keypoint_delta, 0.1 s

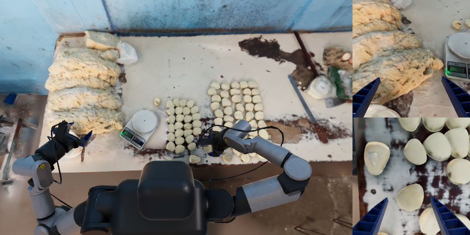R 199 1100 210, -29 96 -1, -6 -1 100, 73. L -456 958 269, 30 60 74, 92 1 -39, 102. Camera 1144, 1 95 33, 100 -2 0

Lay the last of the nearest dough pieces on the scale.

R477500497529501483481501482
